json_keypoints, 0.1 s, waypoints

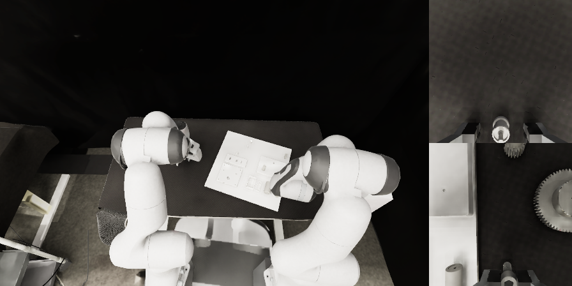R 372 -296 33, 0 0 -100, -30 -95 0, 11. L 532 259 17, 0 0 -100, -28 -96 0, 38. Camera -145 49 1152, 57 4 -82, 7 -100 1
{"right": {"points": [372.7, -296.6, 153.2, 376.8, -281.2, 33.3, 367.3, -311.3, 33.2]}, "left": {"points": [532.5, 258.3, 137.0, 524.4, 231.2, 16.9, 540.3, 286.5, 17.2]}}

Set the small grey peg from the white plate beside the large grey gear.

{"right": {"points": [372.2, -295.4, 149.6, 375.5, -285.7, 29.6, 369.5, -304.8, 29.6]}, "left": {"points": [532.7, 258.6, 137.2, 524.4, 231.6, 17.1, 540.6, 286.6, 17.3]}}
